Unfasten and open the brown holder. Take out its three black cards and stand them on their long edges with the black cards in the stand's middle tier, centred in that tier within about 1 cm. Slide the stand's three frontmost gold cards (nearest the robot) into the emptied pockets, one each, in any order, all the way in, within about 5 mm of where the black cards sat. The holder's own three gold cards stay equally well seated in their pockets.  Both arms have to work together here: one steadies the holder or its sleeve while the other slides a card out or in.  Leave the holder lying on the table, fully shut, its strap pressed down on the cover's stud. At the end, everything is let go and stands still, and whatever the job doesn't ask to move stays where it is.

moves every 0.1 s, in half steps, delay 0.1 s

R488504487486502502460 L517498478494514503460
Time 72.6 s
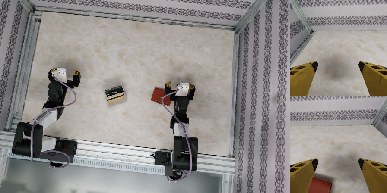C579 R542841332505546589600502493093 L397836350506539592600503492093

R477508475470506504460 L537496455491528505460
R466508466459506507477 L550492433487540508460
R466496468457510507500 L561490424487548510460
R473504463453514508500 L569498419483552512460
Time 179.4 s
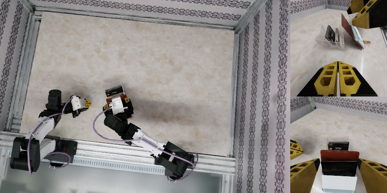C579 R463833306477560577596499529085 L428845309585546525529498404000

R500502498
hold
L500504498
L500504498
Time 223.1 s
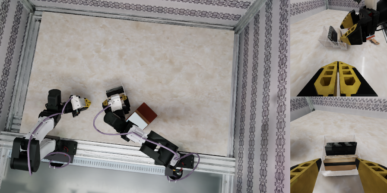C579 R460845313478554581596500527077 L428844310585546526530499405000

hold
hold
hold
R504504498489498495495 L521496506484502502514
R508508497477498491495 L544492511468502504512
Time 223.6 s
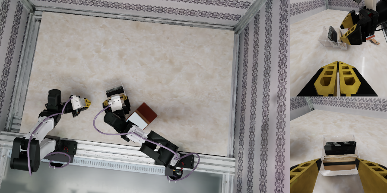C579 R460846313478554581597499526076 L428844310585546526530499405002

R507508495469496490494 L556490517457502507508
R500504498467496494494 L551494518455498507500
R500506500469496496494 L536504512455494509500
R502510500475496497494 L518510502465494508500
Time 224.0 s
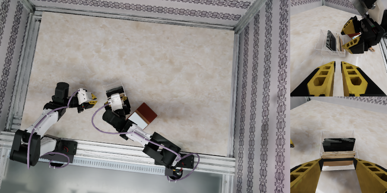C579 R461846311482564575596497527067 L437841313585550515526485405012

R500510498477496497494 L516510498469496508500
R496504498480496498494 L516508498473496507500
R494500503482496500494 L520506502477498507500
R496500502482496500494 L518504502479498507500
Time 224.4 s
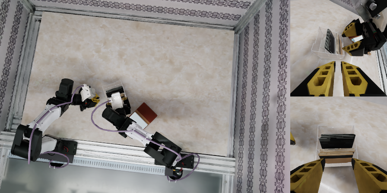C579 R463848311484571568596496527059 L440842314584554509527473408012

R496500502482496500494 L516504502479498507500
R496502502482496500494 L516504502479498507500
R498502502484496500494 L516504502481500506500
R496502502486498502494 L512506499485500506500
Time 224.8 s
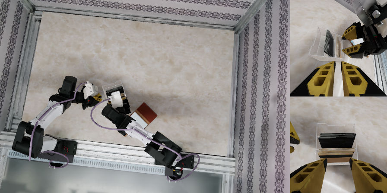C579 R463848310485575564596496528050 L443841315583555505528467410012

R492498503490498503494 L506506497489500505500
R491498505492498503494 L502506496491498505500
R491496505495498505494 L502506496493500505500
R489496505495498505494 L502506498495500505500
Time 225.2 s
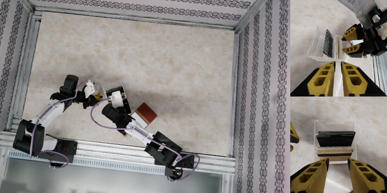C579 R464848310486577562596495528041 L443842315583556503528464411012

R491496505495498505494 L502504500
R493498505497498504494 L502504500
R496502502498500502494
R500504500500500500494
